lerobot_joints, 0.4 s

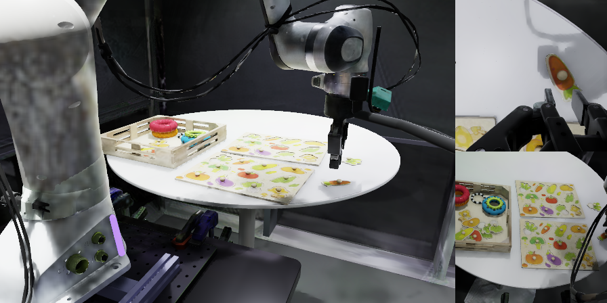R joints -41 32 9 -115 -10 145 -113, 515 -314 54, -1 0 -100, -100 1 1, 26. Camera -346 -408 371, 86 38 -33, 40 -92 0
{"j1.pos": -40.8, "j2.pos": 31.9, "j3.pos": 9.0, "j4.pos": -114.7, "j5.pos": -10.3, "j6.pos": 144.6, "j7.pos": -112.5, "grip.pos": 30}

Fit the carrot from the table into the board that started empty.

{"j1.pos": -41.3, "j2.pos": 31.7, "j3.pos": 8.7, "j4.pos": -115.5, "j5.pos": -9.1, "j6.pos": 145.4, "j7.pos": -112.5, "grip.pos": 30}
